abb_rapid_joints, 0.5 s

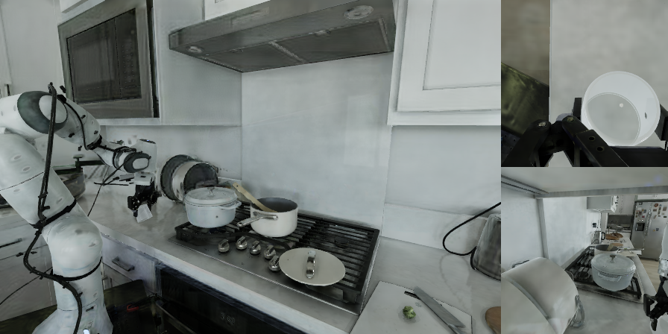R joints 12 -23 40 -145 31 126 95, 234 374 76, -11 19 -98, 90 43 -2, 63. Camera 69 -796 477, 54 83 -17, 84 -55 0
MoveAbsJ [12.1,-23.2,40.0,-145.1,31.2,125.9,95.0], vmax, fine, tool0;
g_MoveTo 63.5;

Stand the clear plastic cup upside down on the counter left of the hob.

MoveAbsJ [18.9,-14.0,31.5,-147.2,59.2,130.9,68.0], vmax, fine, tool0;
g_MoveTo 62.9;
